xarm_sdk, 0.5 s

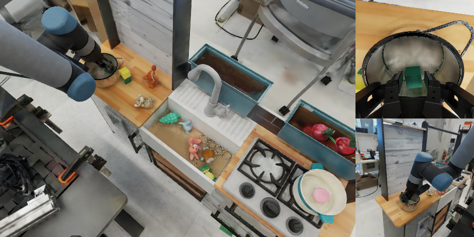R 630 156 42, 28 6 -96, -15 99 2, 37. Camera 367 -425 741, 35 28 -89, 64 -76 1
arm.set_servo_cartesian([629.7, 156.3, 42.1, 179.1, 16.8, -171.6])
arm.set_gripper_position(375)

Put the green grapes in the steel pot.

arm.set_servo_cartesian([631.0, 141.1, 105.6, 177.5, 16.5, -173.9])
